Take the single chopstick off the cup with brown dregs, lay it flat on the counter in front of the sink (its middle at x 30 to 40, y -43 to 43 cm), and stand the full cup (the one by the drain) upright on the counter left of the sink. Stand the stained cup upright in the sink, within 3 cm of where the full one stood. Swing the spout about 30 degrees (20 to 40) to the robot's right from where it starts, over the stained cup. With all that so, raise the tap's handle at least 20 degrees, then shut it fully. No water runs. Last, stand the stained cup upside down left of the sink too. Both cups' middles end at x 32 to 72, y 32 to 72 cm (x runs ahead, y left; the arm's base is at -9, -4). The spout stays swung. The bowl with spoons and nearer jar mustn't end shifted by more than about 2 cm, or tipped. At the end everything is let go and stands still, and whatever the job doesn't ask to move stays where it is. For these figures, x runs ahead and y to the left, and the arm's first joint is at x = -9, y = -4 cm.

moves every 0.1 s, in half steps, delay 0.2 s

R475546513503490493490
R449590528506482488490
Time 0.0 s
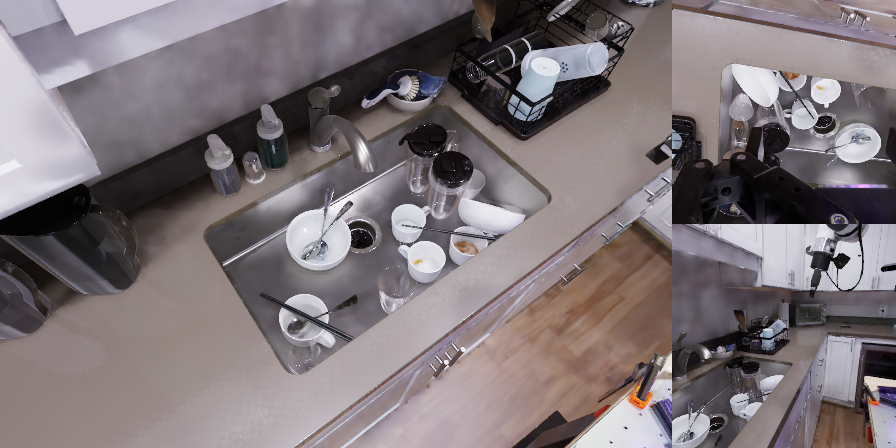C558 R614618361482597514430497429087e652543235

R426632541507474483481
R416656548507468478490
R414662552507466475481
R418660554507466475490
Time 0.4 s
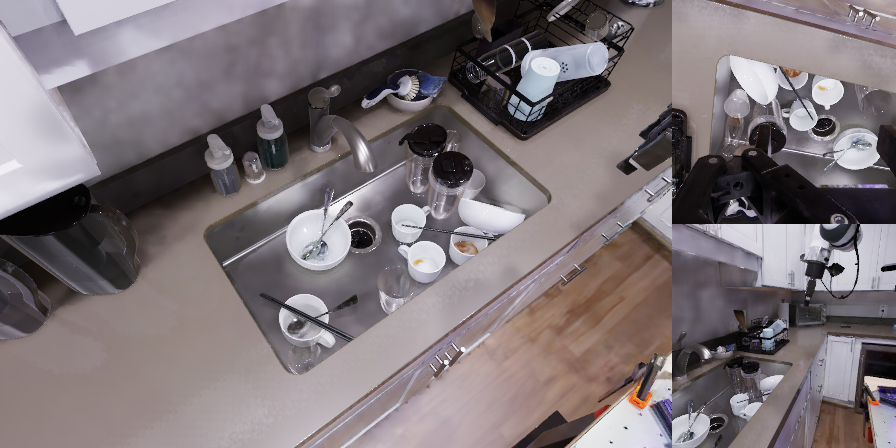C558 R607629364484598516435502424073e650542241

R419656556507466475481
R419652556507466475490
R421650557510466476481
R418648561510466476490
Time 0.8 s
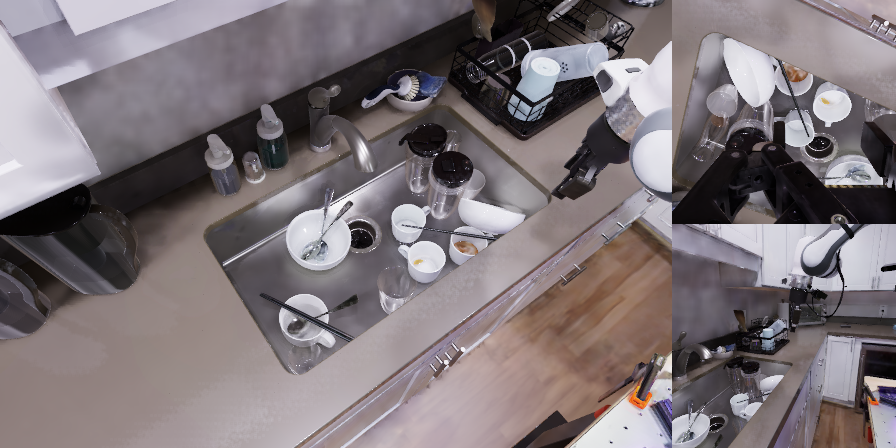C558 R594654370492598517449511415053e637539259

R418646564508466477482
R417648567508468477491
R420652570508472480487
R422656571507478483495
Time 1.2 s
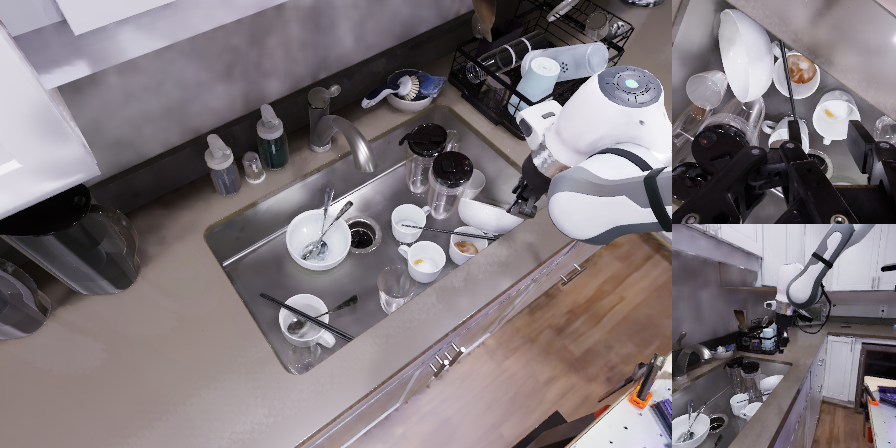C558 R583676376500598521465520408035e620543278

R429660573506486488494
R433662575504492492500
R437662575504496495500
R440662575
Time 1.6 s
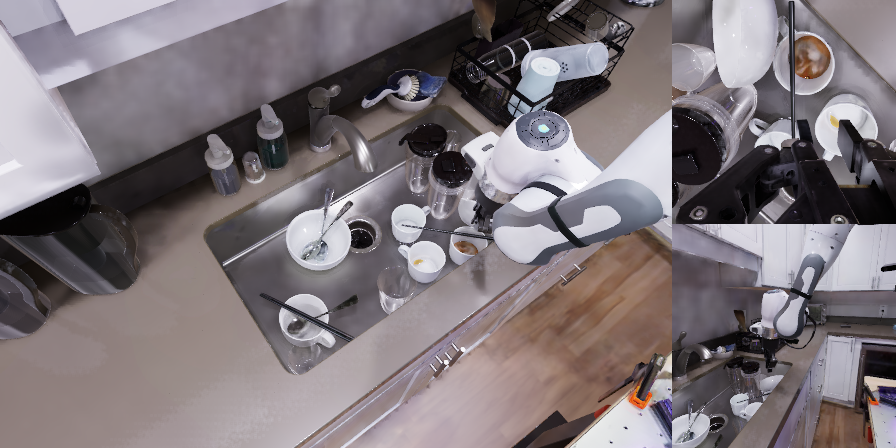C558 R572699383505597523478524405025e603555295

R458638566
R475614556
R488568542502506503500
R492530530503506505500
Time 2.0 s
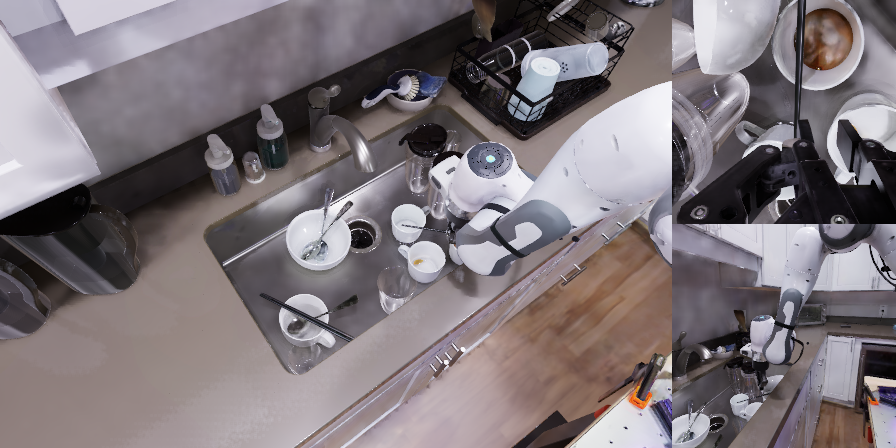C558 R566722390507597524482525405024e591572308

R491502518503506505500
R489490512502506506500
R490488507501506504500
R492490506501506504500
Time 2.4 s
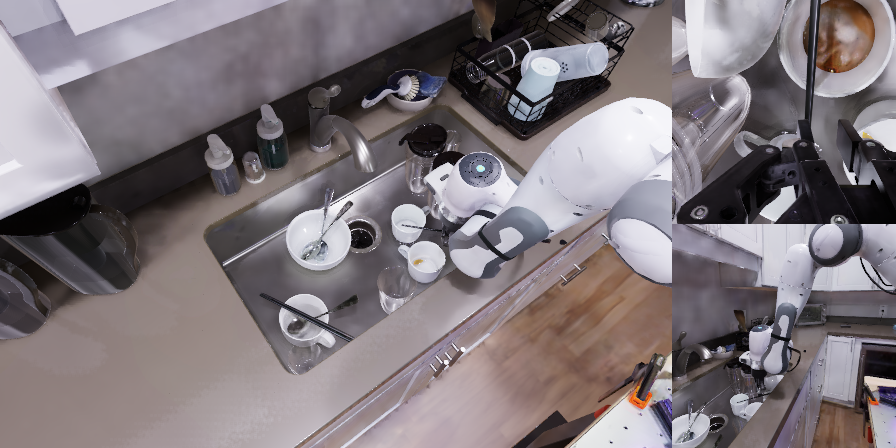C558 R565730394507597525482526405024e589580313

R495492503
R497492499
R501494497
R501494497
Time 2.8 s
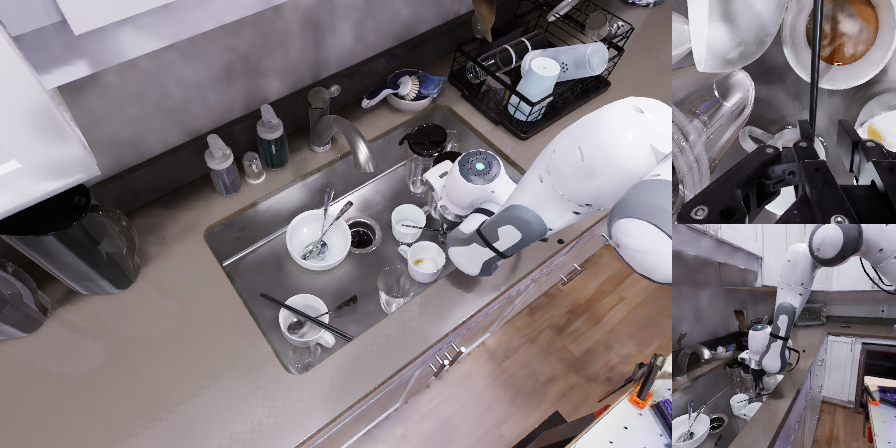C558 R564729395506597525480526406024e589580313

R501494497
R502496496
R502496496
R504498495
R503500493
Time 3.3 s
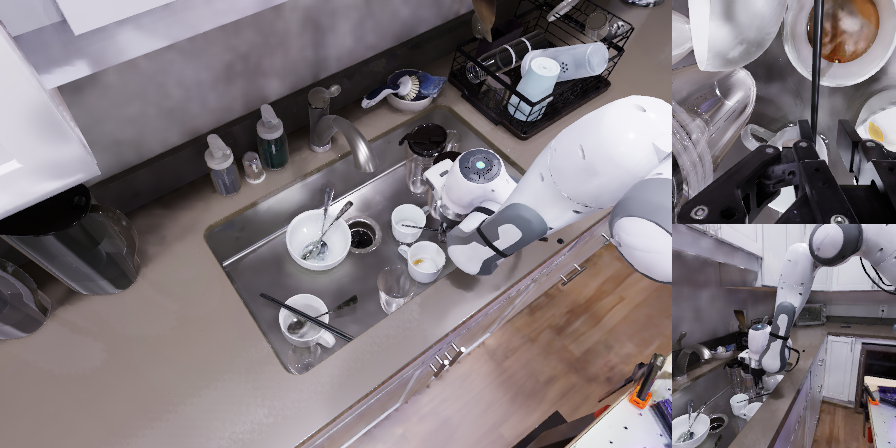C558 R564728395506597525479526406024e589580313

R503500493
R503500493
R505518504
R505536514
R505556521
R505574525
R499568527
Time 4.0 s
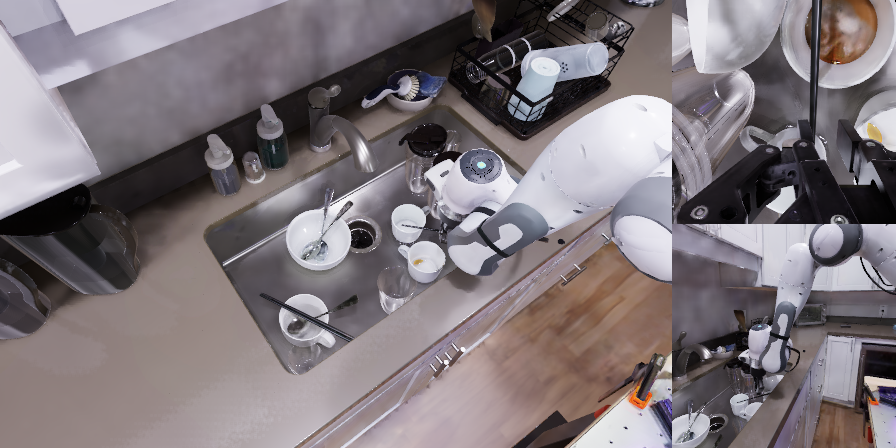C558 R565729395506597525478525406024e590580314

R493556529
R488542528
R487530526
R489522522
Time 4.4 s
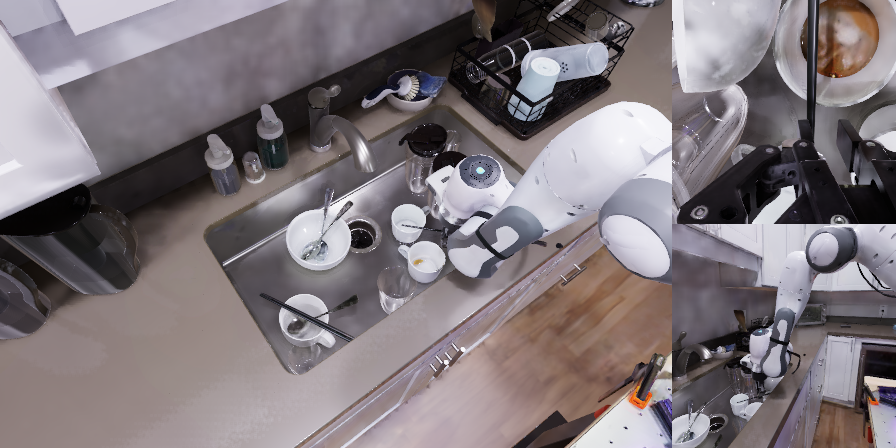C558 R566735395506597523478524406024e589585316

R494516516
R498510508502498499476
R502502503502498499476
R504498499500500500477
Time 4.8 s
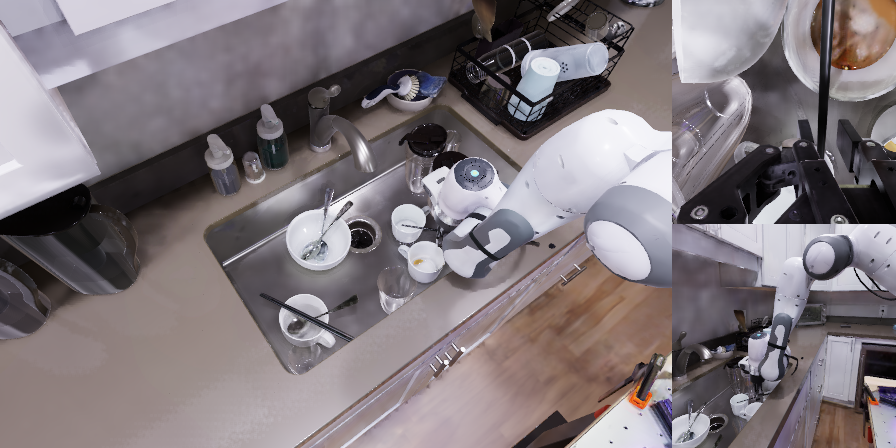C558 R565738398506597525478526406024e588588317

R504494499500500500493
R506496498499500498494
R505496497499500498494
R496468491499500498494
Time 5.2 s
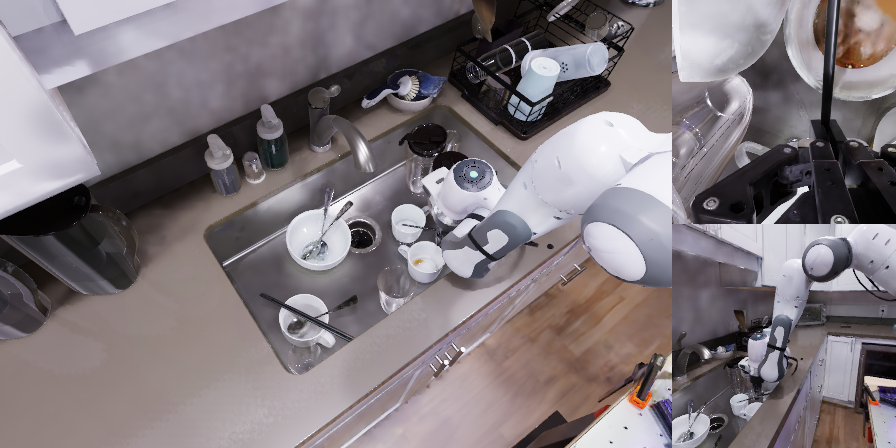C558 R564739399506597525478526406006e588589317

R486440483
R481406476
R480380468
R491348462
R503324462
R513310462
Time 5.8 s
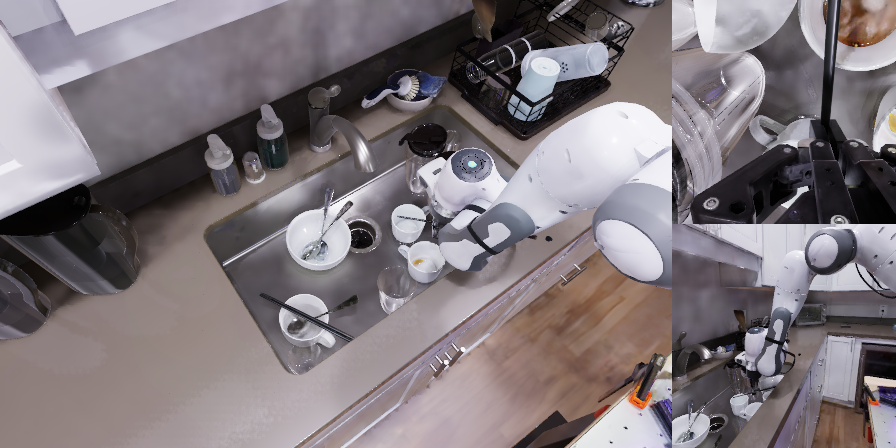C558 R560729400504596527479527406006e589583315

R517302461
R519356460
R519414460
R517468461
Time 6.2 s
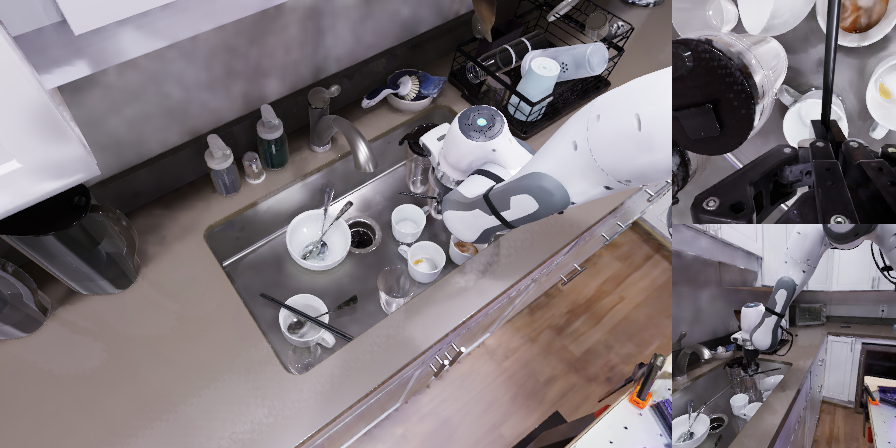C558 R559704400505596527478527406006e594568306

R514500468
R510506479
R504498492
R501490504
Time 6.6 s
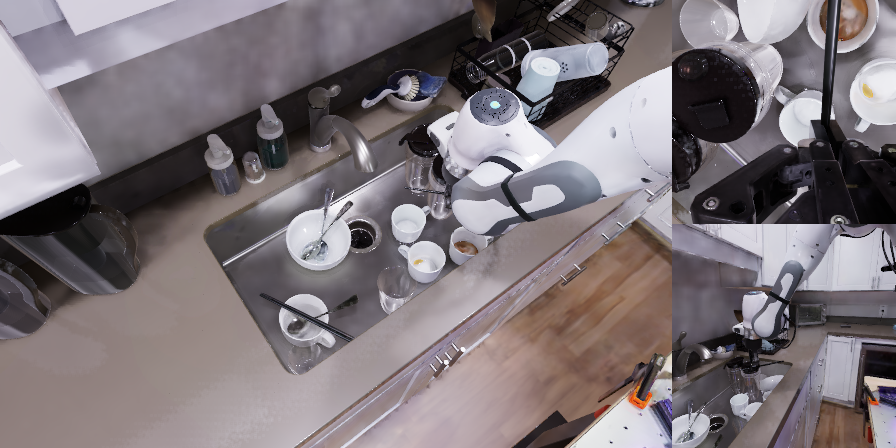C558 R561697396506597524478525406006e598561301

R498486508
R500488507
R499490506
R498494504
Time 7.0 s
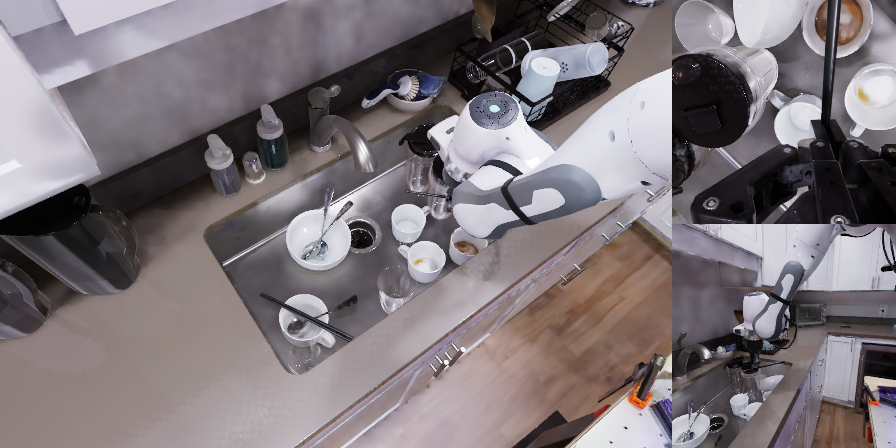C558 R561697395506597524479525406006e598561300

hold
hold
hold
hold
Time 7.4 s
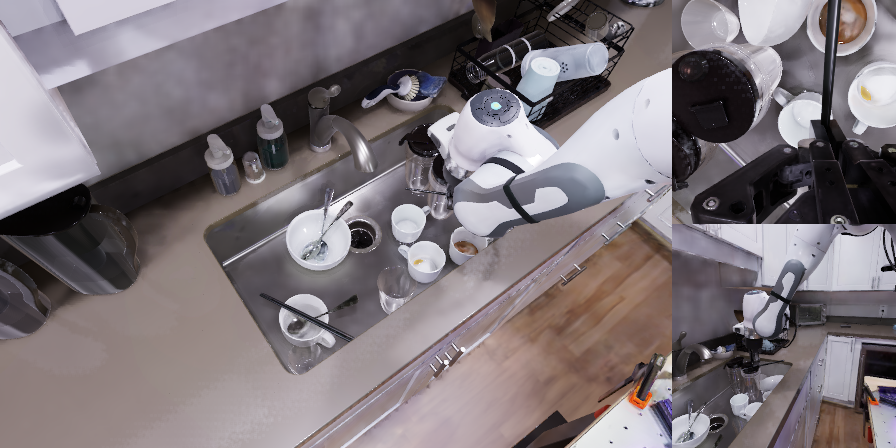C558 R561696395506597525479526406006e598560300

R523502460492478503494
R547502421483456507494
R568500385475438510494
R582490365471430515494
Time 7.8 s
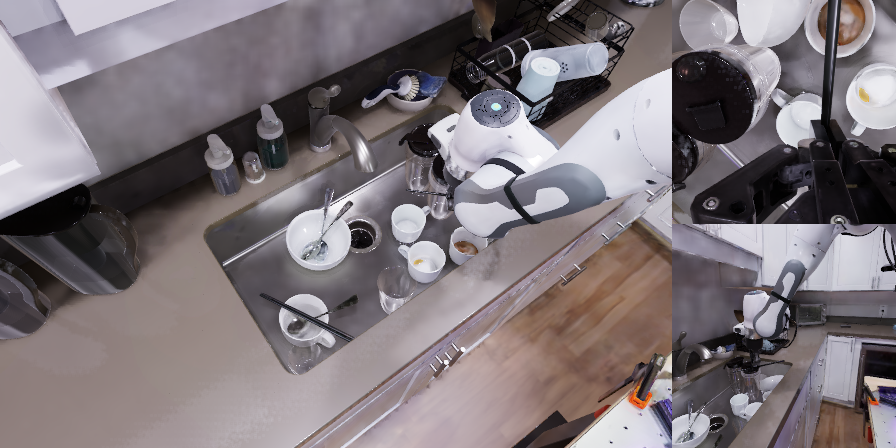C558 R562697394506597524483524404006e600559300

R586480360473428517494
R582478358473426517494
R572490368476434514494
R562500382479440512494
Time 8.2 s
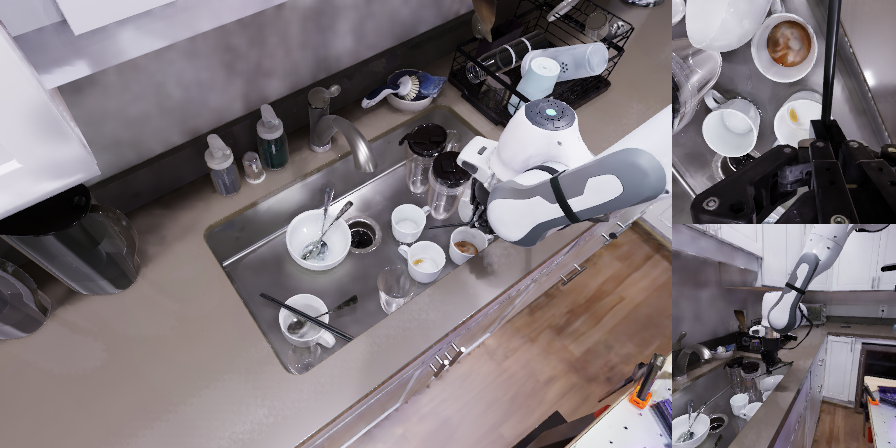C558 R574698376496600508516509402006e613553298

R537524421488460511494
R516544453494476509494
R500546478497488507494
R491548497500494507494
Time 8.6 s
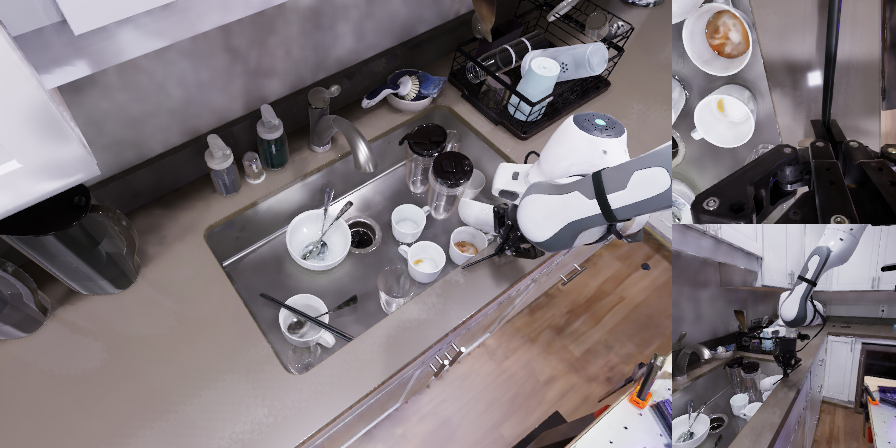C558 R584699360491600495542499409006e620548293

R486538505500498507494
R487530509502498506494
R486522512502498506494
R487514514503498508494
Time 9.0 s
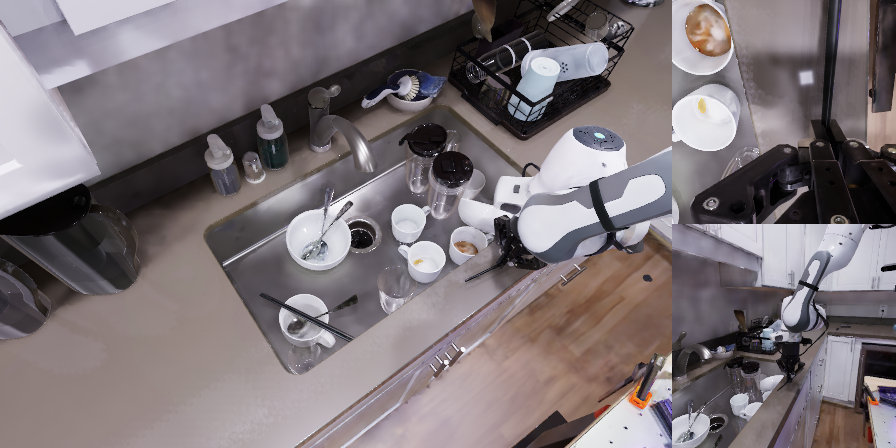C558 R585704357492599493544498410006e620549295

R486512515503498508494
R486512515503498508494
R489512512502498506528
R492510510501498504528
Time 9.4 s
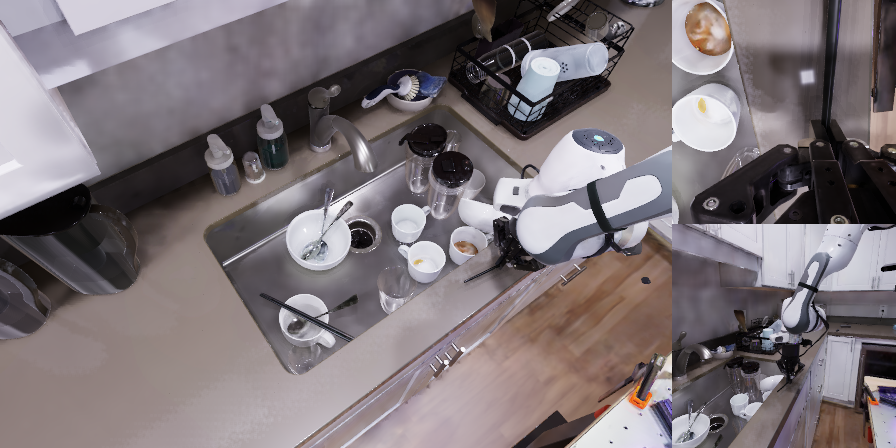C558 R584705357491599494544499410006e620550296

R496506508499500503528
R497502507500500500516
hold
hold
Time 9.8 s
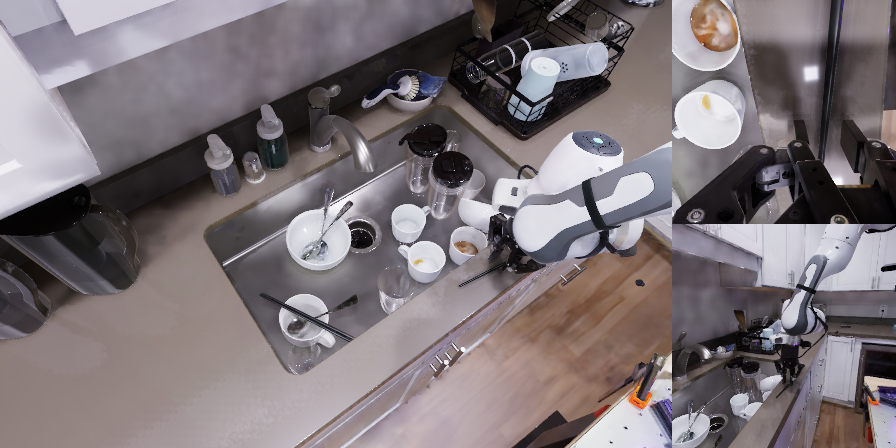C558 R583706359489599494545500411032e620551298

R501496497
R502496496
R502496496
R502496496
R502496496
R502496496
R502496496
R502496496
R503496498
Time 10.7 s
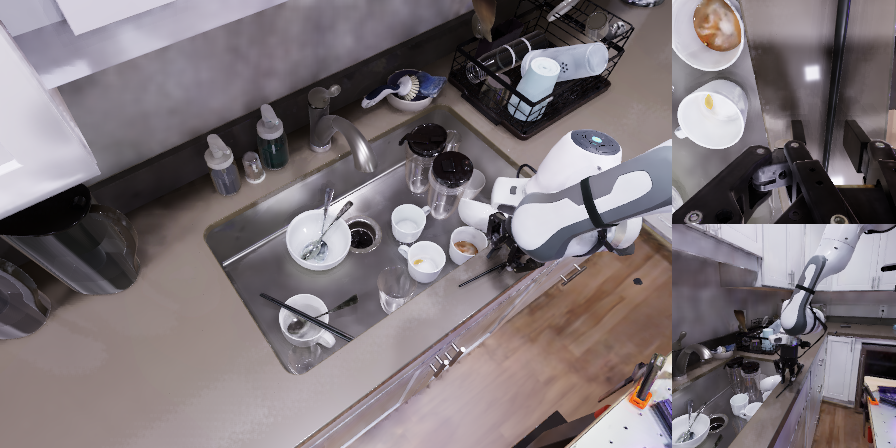C558 R583706359488599494545500411034e620551299

R505496497
R506496498
R506496498
R505496497
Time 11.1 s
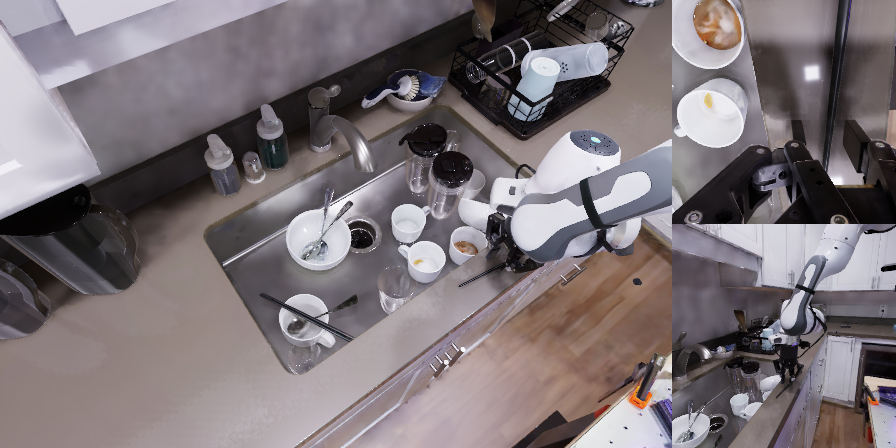C558 R582706359488599494546500411034e620551299

R502496496
R501496497
R501496497
R501498497
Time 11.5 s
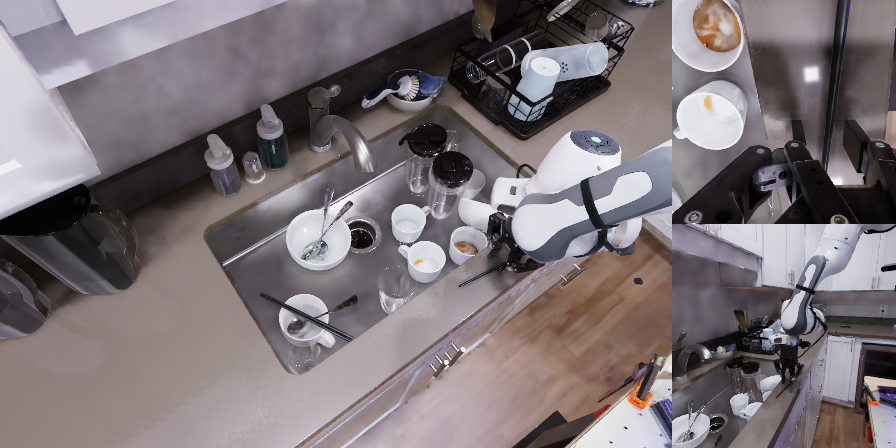C558 R583706359489599494545500411034e620551298

hold
hold
hold
hold
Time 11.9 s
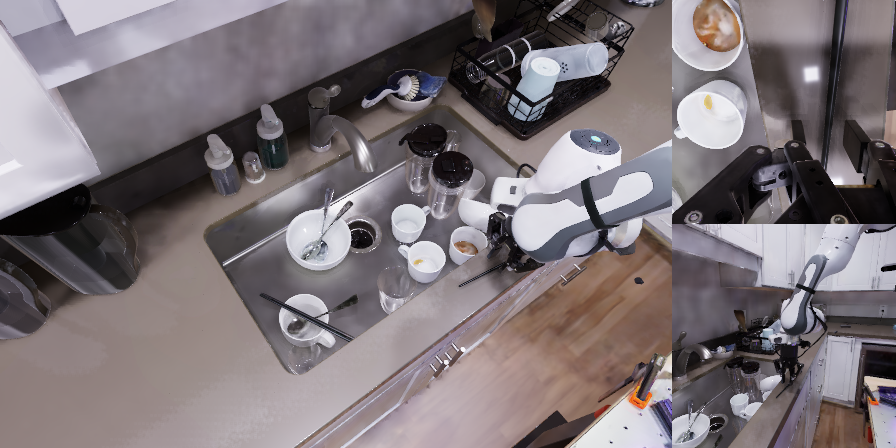C558 R583706359489599494545500411034e620551298

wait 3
R498456504501504502500
R495414506501508502500
R475420520503530501500
R453442535504552499500
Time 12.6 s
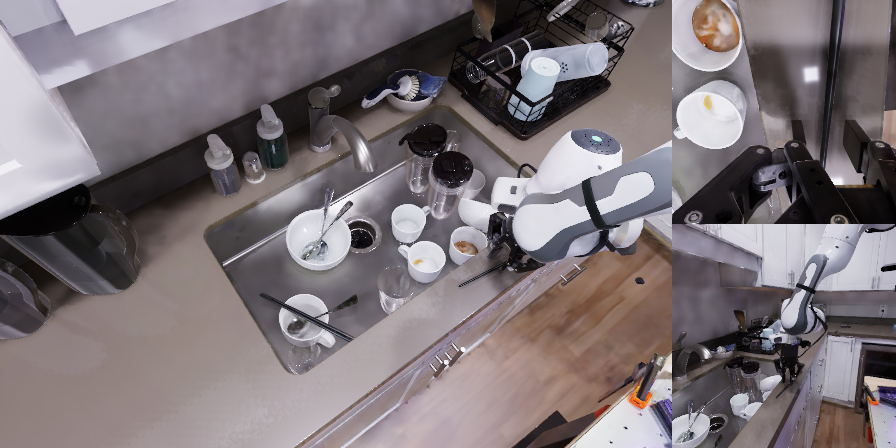C558 R583704359489599494545500410034e620550297

R434484546506570498500
R424522552505578497500
R419544566506584498500
R416558580508586497500
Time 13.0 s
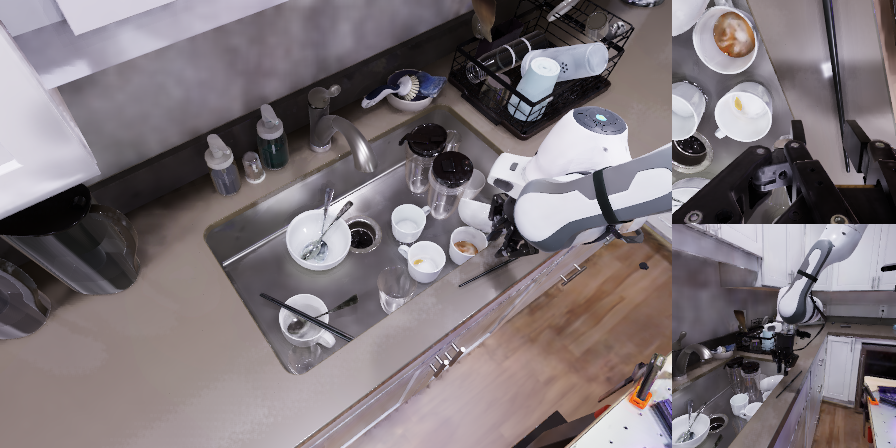C558 R578694362490600500519502402034e619547290

R417568587508586497500
R416574590508586497500
R416576592508584497500
R418574593509582496500
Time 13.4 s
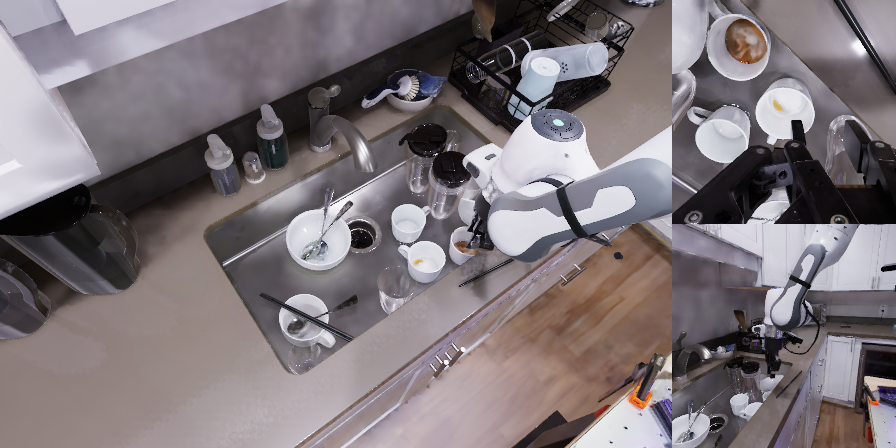C558 R567697369494600508473506404034e610551293

R419584597508572494500
R421592601507564495500
R424614608504544495500
R426632614502530496500
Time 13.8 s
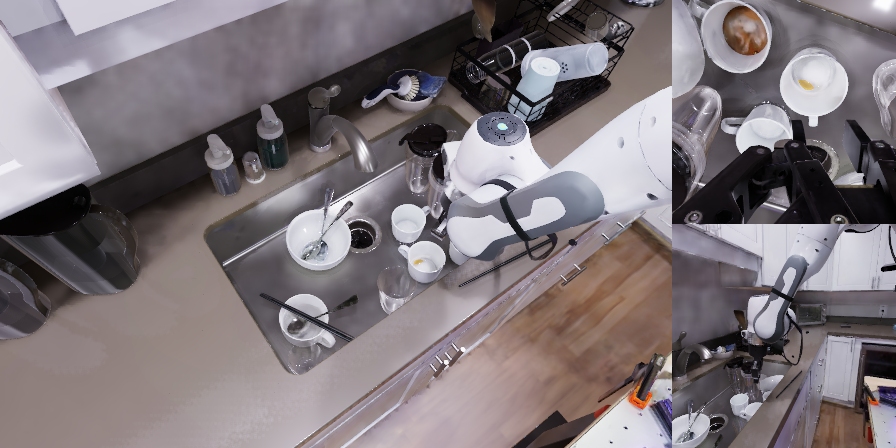C558 R555703379499599513436510424034e598559298

R428650618501518497500
R428662621499510498500
R445652589
R464638561
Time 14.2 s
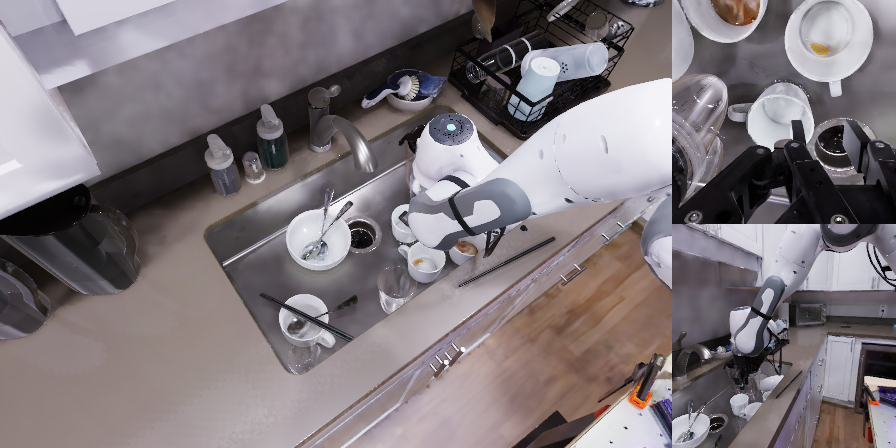C558 R545714392504599515425513435034e587574306

R479604534
R487570516495502503500
R490544510496502505500
R492534506495502506500
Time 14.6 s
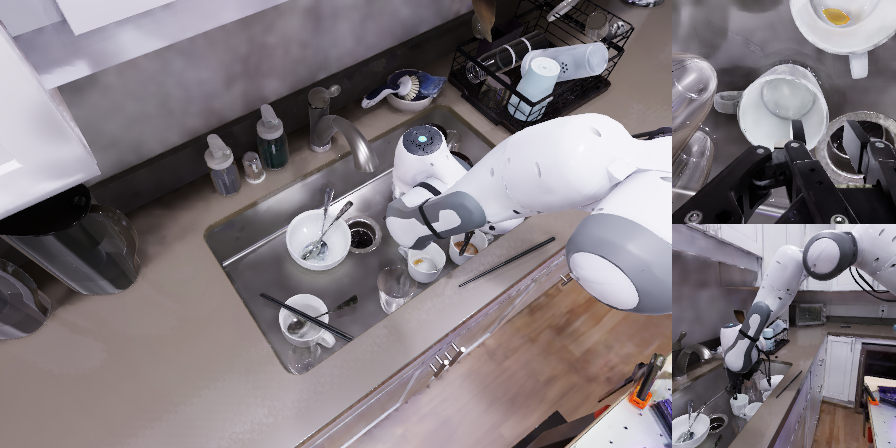C558 R541729400506598516425515435034e581589312

R494532502493502505500
R496536501493504505500
R496534501495502503500
R497530502
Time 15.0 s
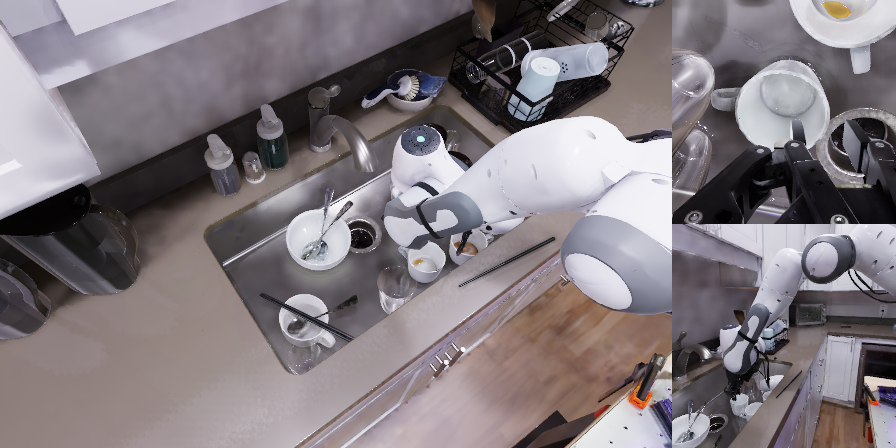C558 R540730401505599516424514436034e581591313

R497522502
R497510502
R497498502
R498492501
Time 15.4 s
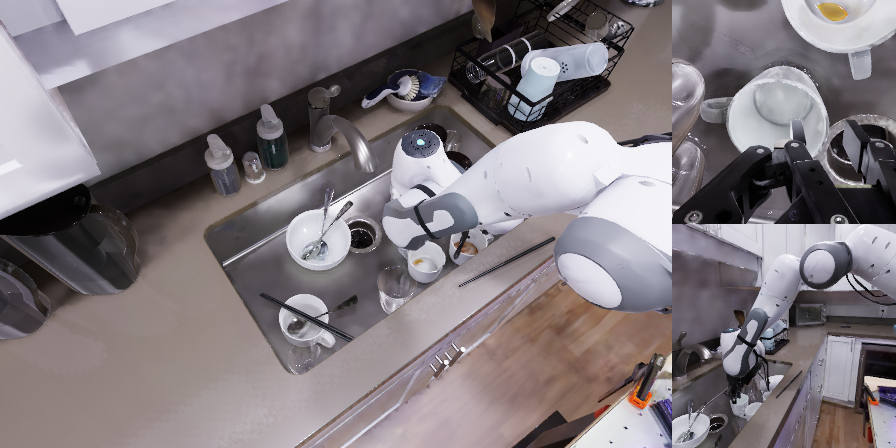C558 R540734401504599514423512437034e581595315

R500490500
R503492498
R504494495
R504494495
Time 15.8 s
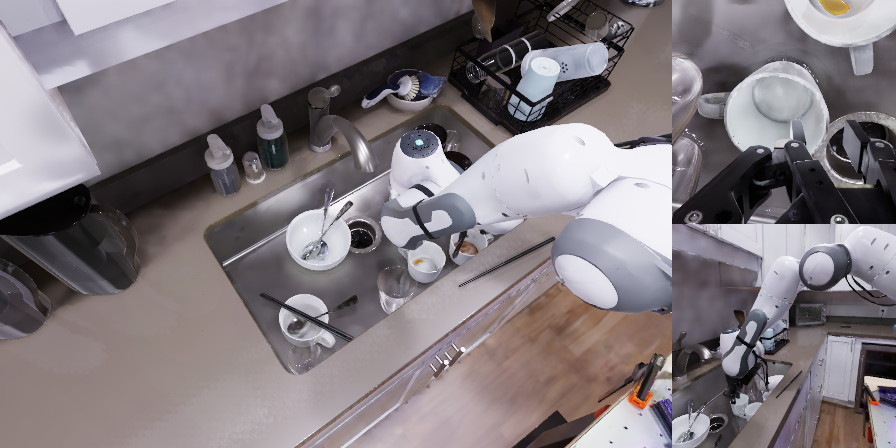C558 R539734402504599514424512436034e581596315

R504494495
R504494495
R504494495
R504494495
R501518497500504500500
R497542499500510500500
R497564499500508500500
R497584502500508500500
R493576507502506499500
R486558515503506501500
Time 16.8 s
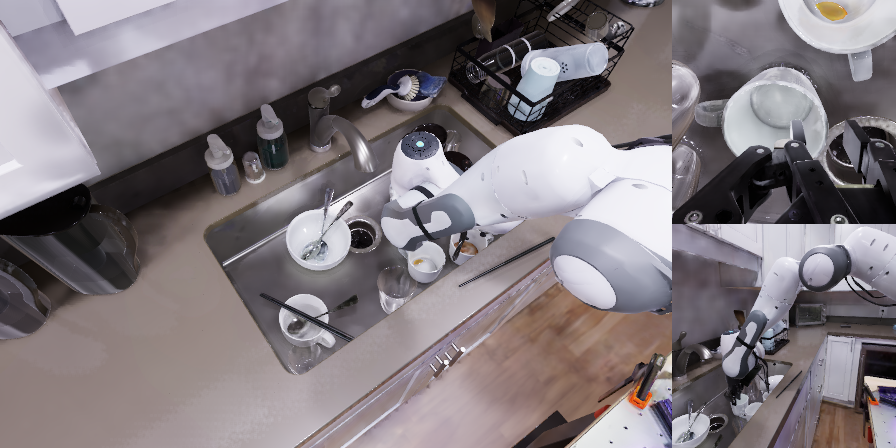C558 R540737401504599513423511437034e581597315

R484538519506506501500
R483524521506506501500
R484518519504506502500
R487518516504506502500
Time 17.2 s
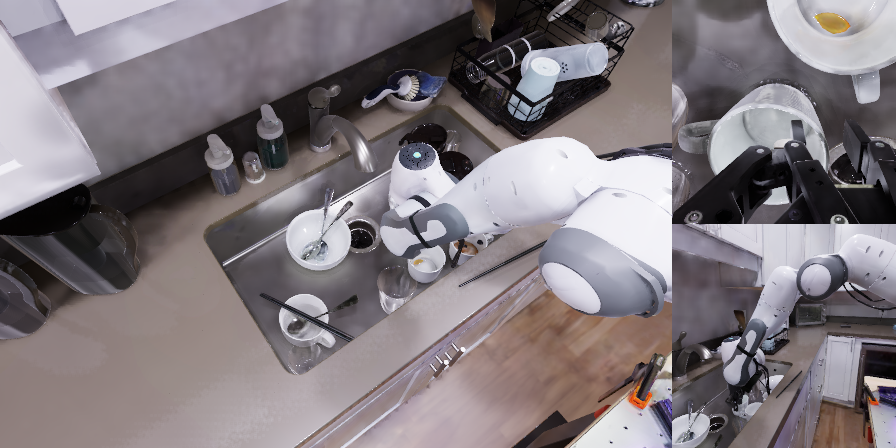C558 R540743400505599512423512437034e580601316

R490520514504504502466
R494518509503502501466
R497514507503500501467
R499506506502500499483
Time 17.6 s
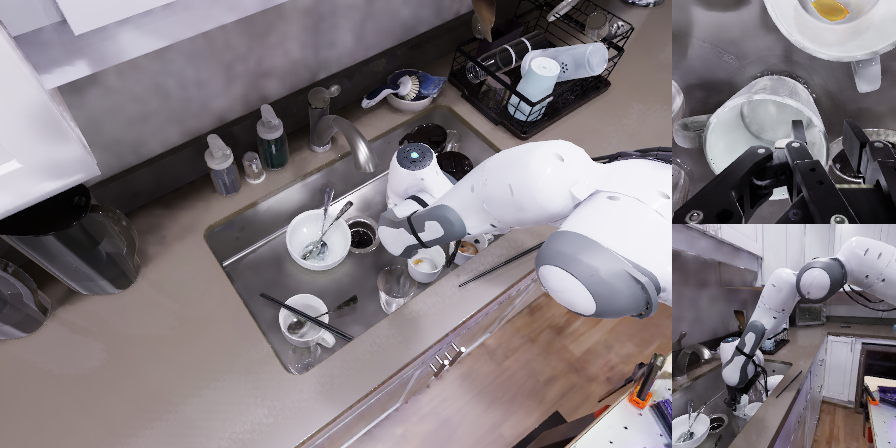C558 R539744401505599513422512439025e579603316

R503500498499500498495
R505498494499500498495
R503466486499500498495
R500434478
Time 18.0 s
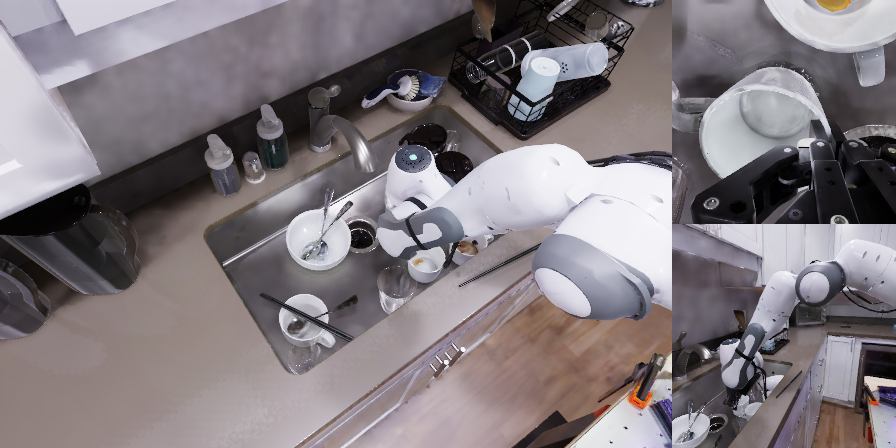C558 R538745402504599514421512440005e579604316

R497402471
R495372462
R501352453
R510342444
R520374448497500495495
R529410453497500495495
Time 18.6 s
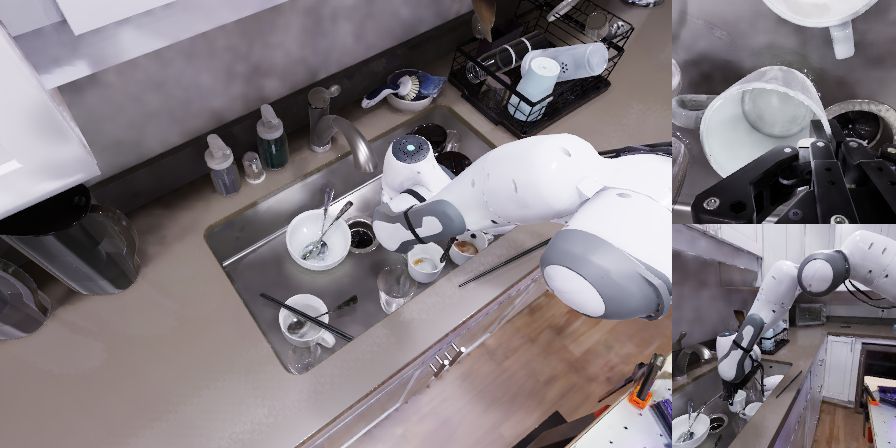C558 R533735402502599515421511440005e579598314

R532444461498500494495
R533464470497498492495
R529470475498498494495
R524468479498498494495
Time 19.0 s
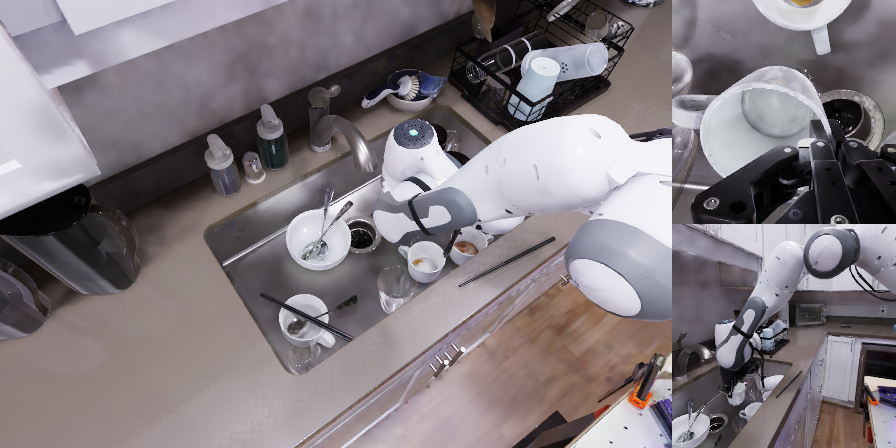C558 R533725399502599515421510440005e580588311

R520466479
R516470481
R513476484
R509488489
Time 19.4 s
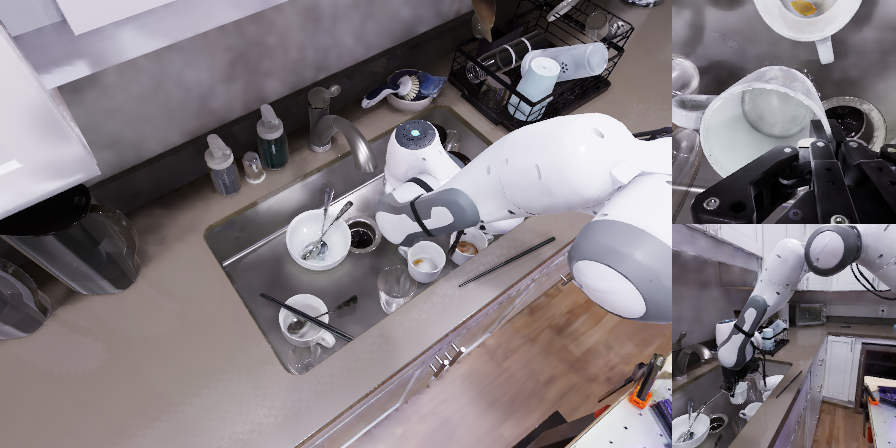C558 R535723397504599514421512440005e580586309

R507498495
R501506502
R499510506
R496508508
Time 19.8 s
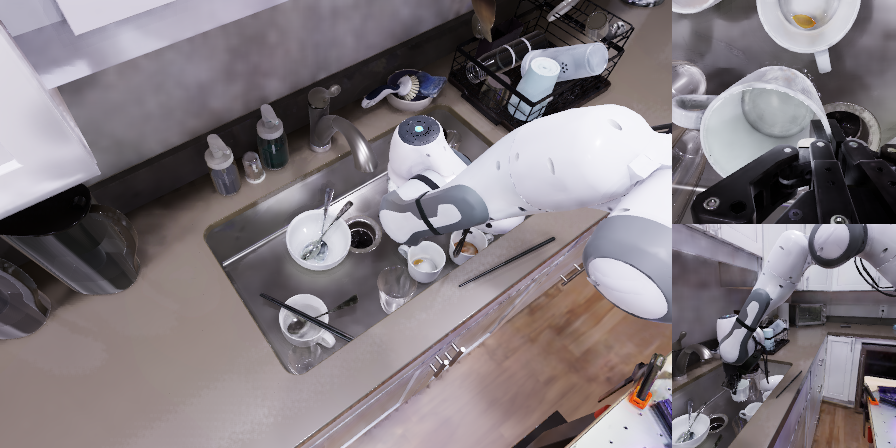C558 R537720395505599513422512439005e581583308

R496508508
R494508509
R494508509
R494508509
R494508509
R494506509
R494504509
R496502508
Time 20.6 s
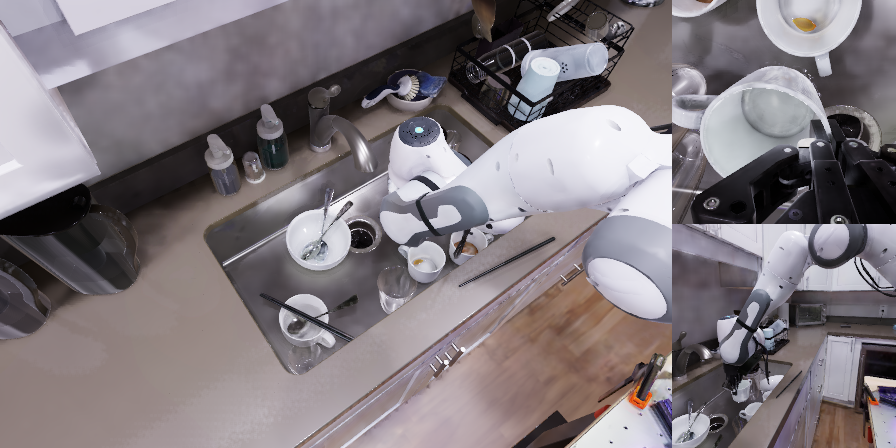C558 R537720395505599513421512439005e581583308

R498500504
hold
hold
hold
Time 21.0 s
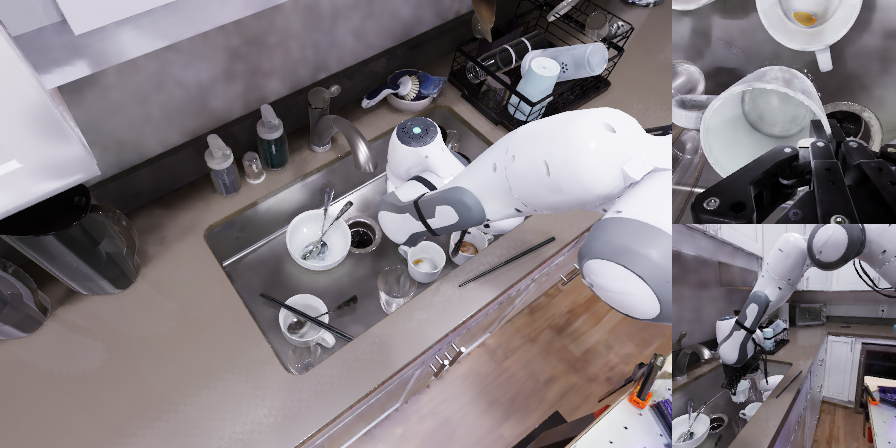C558 R536721396505599514422512439005e580584308

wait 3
R483470458
R468442418
R451414380500502500495
R447394349
R449388336500504500495
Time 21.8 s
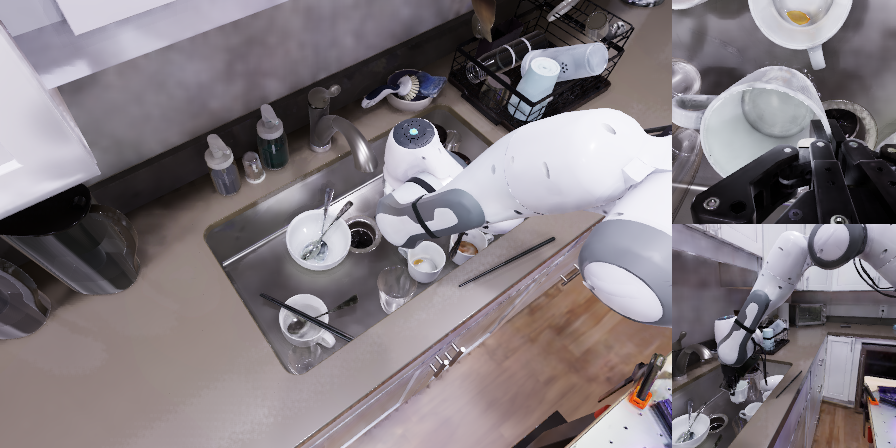C558 R533719393505599514421512440005e580582306

R457392333
R457408335496506498495
R452422343496506498495
R444434349496508498495
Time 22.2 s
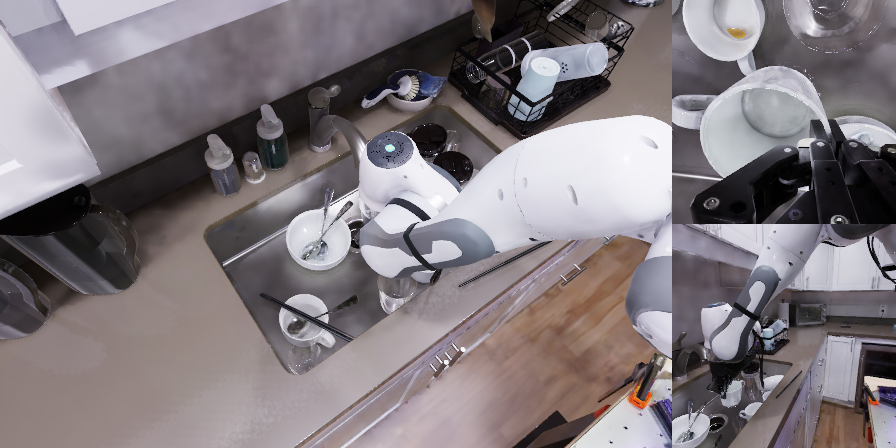C558 R520706373503599516420512441005e578571293

R436442355498508497495
R433446357498506497495
R429446359498506497495
R427444363498506497495
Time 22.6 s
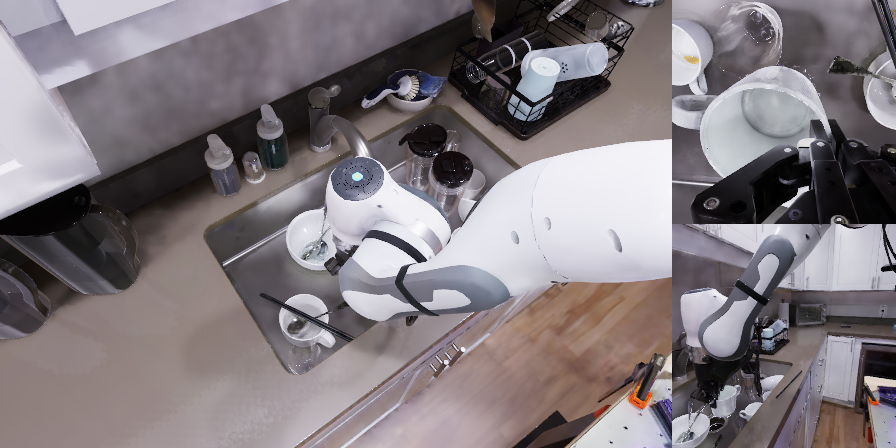C558 R507697351504599514418511444005e578563282

R424442365501506497495
R419442369501506497495
R415442369499506498495
R412446369498506497495
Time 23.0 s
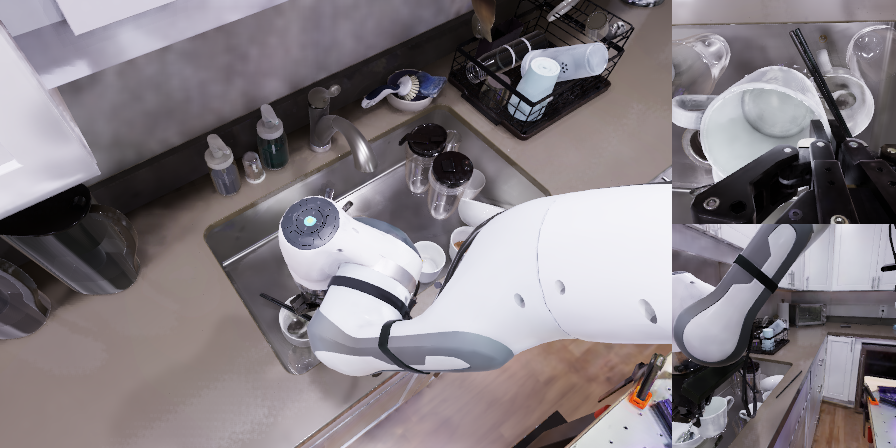C558 R494691330505599514417512446005e577561273

R410450370498506497495
R404466375498506497495
R396482378501506497495
R388508383501506497495
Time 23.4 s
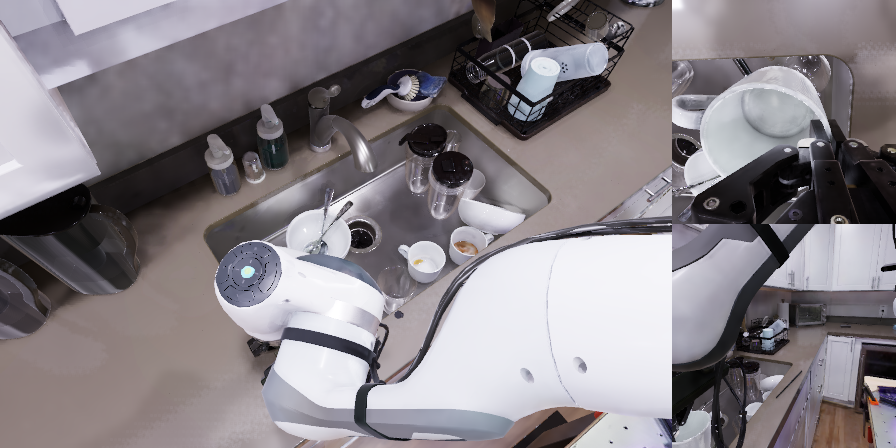C558 R480684310505599513415511449005e575562265

R379528384499506496495
R378544390499506496495
R376550391499506496495
R405562420
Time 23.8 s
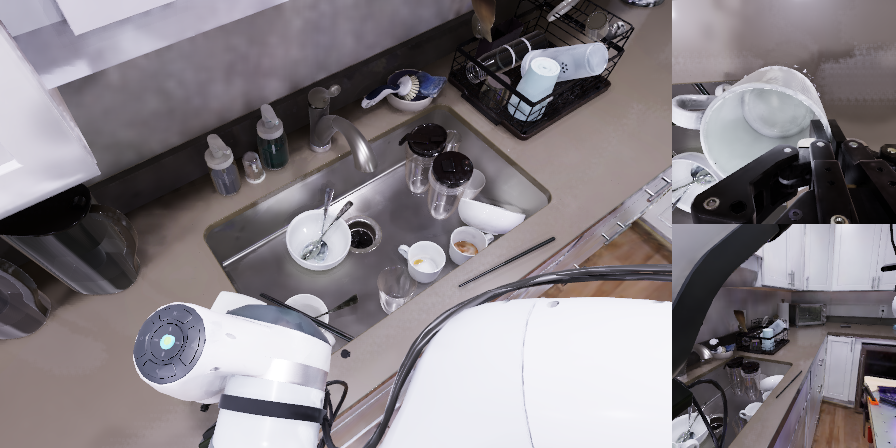C558 R465682292505599514413511452005e569568260

R435570445
R465566471
R485556486495502496495
R492532488493502497495
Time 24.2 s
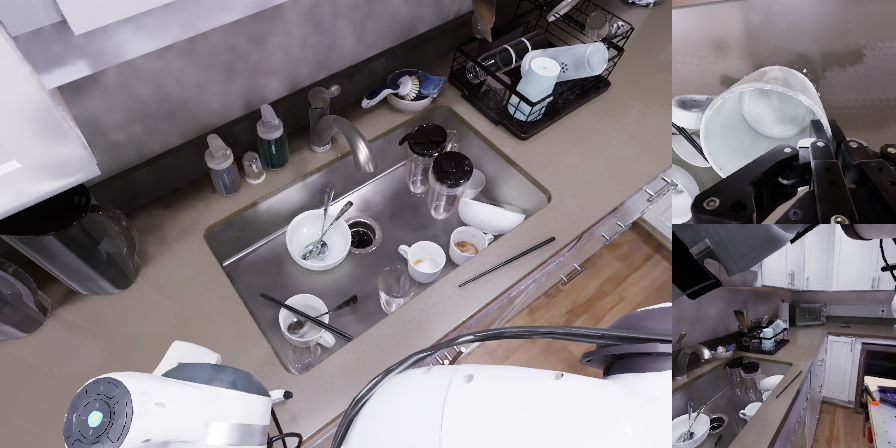C558 R452690281506599516412513454005e559581257

R494512487493502500495
R494500485493502500495
R495498482493502500495
R496500481493500500495
